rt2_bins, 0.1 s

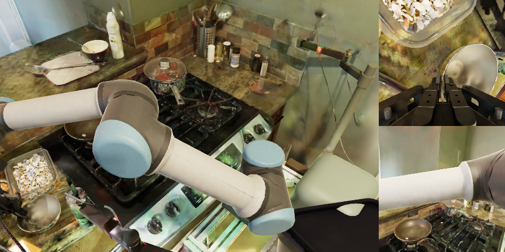R -574 452 281, 27 -29 -92, 64 -66 40, 5. Camera -534 -210 1052, 52 50 -69, 69 -72 0

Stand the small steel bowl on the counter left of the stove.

0 128 128 126 128 128 128 247
